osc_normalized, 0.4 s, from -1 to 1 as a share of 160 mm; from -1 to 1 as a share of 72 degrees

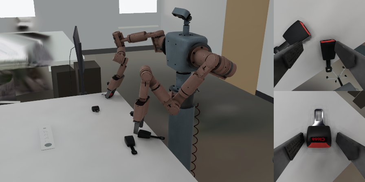R 398 -449 17, 32 -31 -89, -70 -71 0, 77. L 416 254 67, 9 -12 -99, -63 -77 4, 76. Camera 943 1679 850, -32 -88 -34, -94 34 0

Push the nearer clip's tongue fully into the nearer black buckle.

[-0.003, 0.009, 0.005, -0.023, -0.023, -0.004, -0.85, -0.029, -0.151, -0.005, 0.036, 0.017, 0.089, -0.86]
